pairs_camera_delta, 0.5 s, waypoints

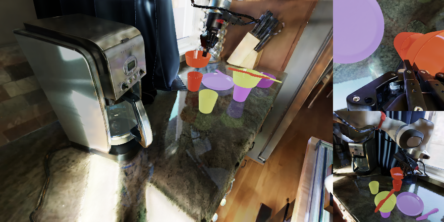R 187 -274 779, -19 87 46, -71 20 -67, 2. Camera 428, 1 -79 -61

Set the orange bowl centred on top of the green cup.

position x=+21 y=+90 z=-114 rotation rx=-0.1 ry=+0.2 rz=-0.1 grip=-2
